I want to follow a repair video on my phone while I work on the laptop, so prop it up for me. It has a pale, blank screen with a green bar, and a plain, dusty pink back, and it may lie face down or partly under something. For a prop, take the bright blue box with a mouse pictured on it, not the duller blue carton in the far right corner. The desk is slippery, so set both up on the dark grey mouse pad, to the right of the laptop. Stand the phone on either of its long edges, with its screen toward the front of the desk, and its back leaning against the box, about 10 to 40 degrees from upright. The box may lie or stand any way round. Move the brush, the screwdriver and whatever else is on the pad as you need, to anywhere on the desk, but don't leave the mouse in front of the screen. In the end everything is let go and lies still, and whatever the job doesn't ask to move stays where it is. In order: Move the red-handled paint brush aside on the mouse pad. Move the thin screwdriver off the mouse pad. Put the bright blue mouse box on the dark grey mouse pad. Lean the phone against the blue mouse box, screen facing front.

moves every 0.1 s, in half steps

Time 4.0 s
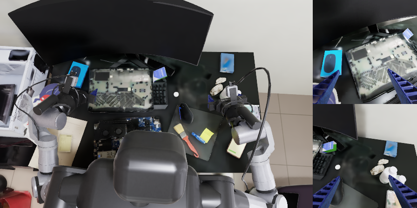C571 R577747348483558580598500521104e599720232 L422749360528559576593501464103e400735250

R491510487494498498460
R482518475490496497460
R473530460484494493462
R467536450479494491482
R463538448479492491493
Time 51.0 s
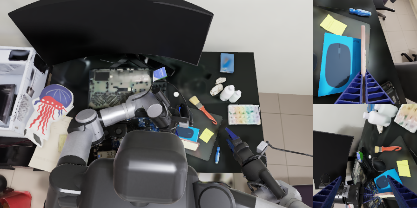C571 R581751301471539587528591469098e610660216 L532784300553575459475468409007e439717301

L502504496
L502502496
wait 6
L498504498
L498508496
L498510496
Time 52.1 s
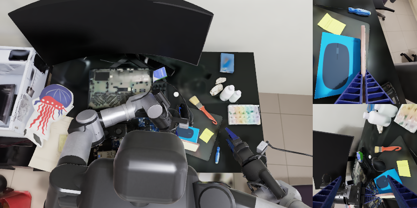C571 R581751301471539587528591469098e610660216 L532785299553575459475468409007e439718301

L498510498
L500510500
L500510500
L500510500
L498508500
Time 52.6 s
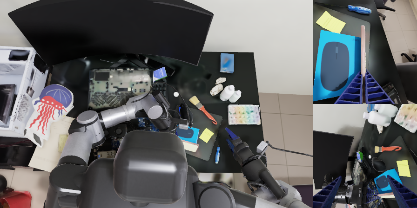C571 R581751301471539587528591469098e610660216 L532787299553574459475468409007e440719300

L498508500
L500500500
hold
hold
hold
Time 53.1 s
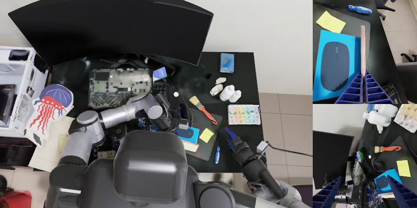C571 R581751301471539587528591469098e610660216 L532787299553574459475468409007e440719300

L500502500500500500524
L500502500500500500524
L500500500500500500518
hold
hold
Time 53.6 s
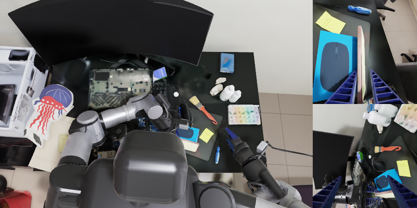C571 R581751301471539587528591469098e610660216 L532787299553574459475468409029e439718300

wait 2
L499474510
L497446520
L488432531
L476436532
L470440532
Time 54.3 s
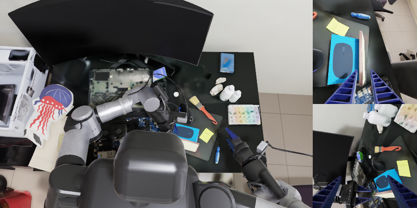C571 R581751301471539587528591469098e610660216 L528775304553574459475467409029e436714304

L470440530
L483464517
L496486506
hold
hold
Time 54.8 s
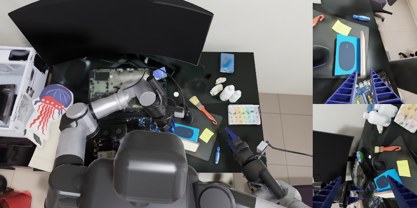C571 R581751301471539587528591469098e610660216 L526769307553574459475468409029e433710306

hold
hold
hold
hold
hold
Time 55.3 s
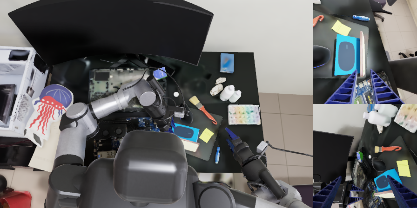C571 R581751301471539587528591469098e610660216 L526768307553574459475468409029e433710306

hold
hold
hold
hold
hold
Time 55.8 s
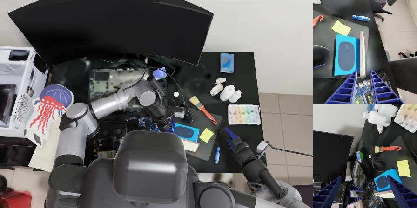C571 R581751301471539587528591469098e610660216 L526768307553574459475468409029e433710306

done
